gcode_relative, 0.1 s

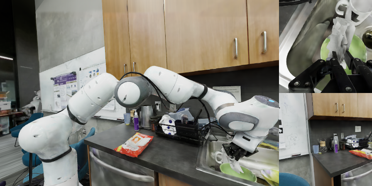R 522 -580 171, 44 26 -86, 44 -90 -4, 24. Camera -175 -526 524, 82 57 -2, 57 -82 -6

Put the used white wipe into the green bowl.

G91 G1 X0.1 Y-0.3 Z-12.3 A-0.1 B0.0 C-0.1 S12.4
